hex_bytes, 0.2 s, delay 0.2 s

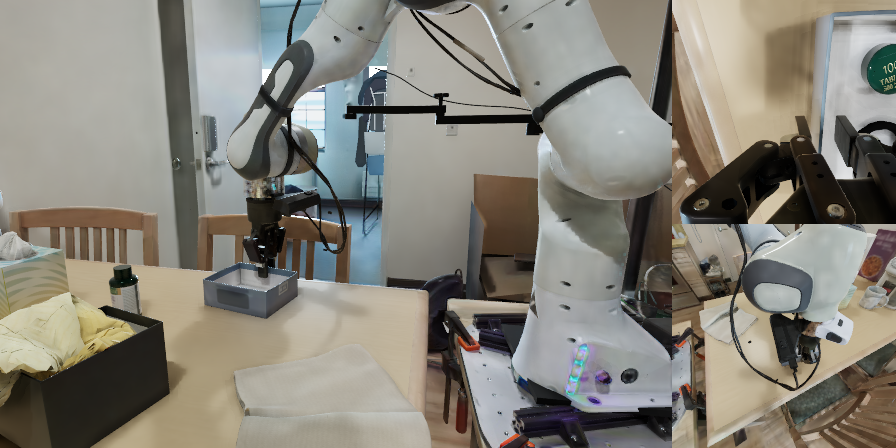R -154 314 882, 0 100 0, -40 0 -92, 25. Camera 363, 0 23 97, 100 -1 0

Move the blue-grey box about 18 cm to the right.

8F288B62A8088007F78B4
